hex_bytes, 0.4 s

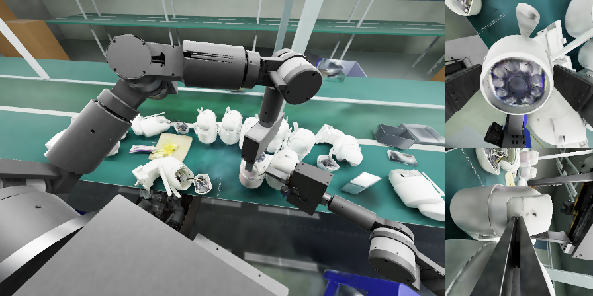R 163 431 285, -72 19 67, -14 -98 13, 0. L 117 412 321, -1 100 0, 61 0 80, 86. Base. Head 27 48. Camera 586, 0 74 67, 100 0 0

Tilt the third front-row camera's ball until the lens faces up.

8157BE7AC7F77F7810FFF7FB8008008008008007A3800800808800800
